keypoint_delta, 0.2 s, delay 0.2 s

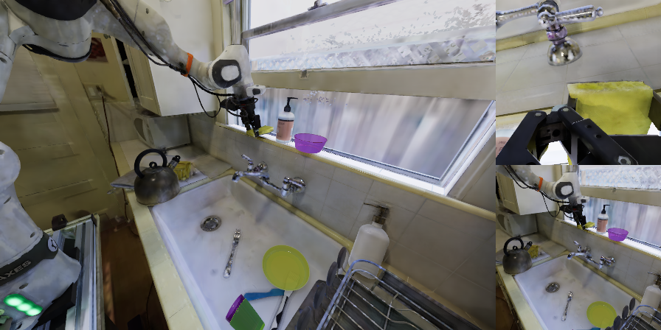R 27 216 740, 22 97 9, -48 3 88, 68. Camera 499, 1 46 89, 100 -1 0

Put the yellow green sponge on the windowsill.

R500510525480503544516498473
